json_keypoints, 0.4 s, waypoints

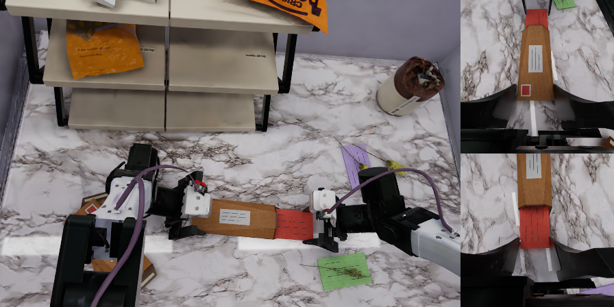R 289 -98 25, 8 77 -63, 99 -11 -1, 67. L 315 138 18, -9 -91 -40, -99 10 0, 80. Camera 144 210 858, 35 -15 -92, -3 -99 15
{"right": {"points": [280.0, -190.2, 100.8, 245.8, -93.3, 25.1, 332.4, -102.6, 24.2]}, "left": {"points": [326.2, 247.7, 66.5, 265.5, 143.4, 18.4, 364.5, 133.3, 18.3]}}

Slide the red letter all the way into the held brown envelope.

{"right": {"points": [283.4, -176.9, 101.5, 255.7, -80.9, 24.9, 331.4, -89.9, 24.2]}, "left": {"points": [331.3, 246.2, 68.3, 278.4, 142.2, 16.7, 364.7, 133.6, 18.6]}}
